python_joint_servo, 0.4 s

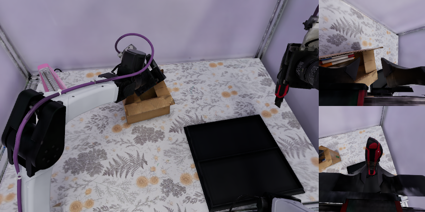R joints -15 61 72 -42 0 -1, 303 -385 313, 84 -21 -50, -24 -97 1, 35. L joints -35 120 92 -3 -8 -50, 488 -32 146, 77 -37 -51, 3 -79 61, 70. Camera -105 -3 718, 63 -5 -77, -9 -100 -1
right.servo_j([-0.258, 1.062, 1.264, -0.734, -0.005, -0.017])
right.gripper.move(0.035)
left.servo_j([-0.610, 2.094, 1.604, -0.060, -0.132, -0.877])
left.gripper.move(0.070)

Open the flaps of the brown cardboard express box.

right.gripper.move(0.000)
left.servo_j([-0.635, 2.144, 1.606, -0.001, -0.171, -0.897])
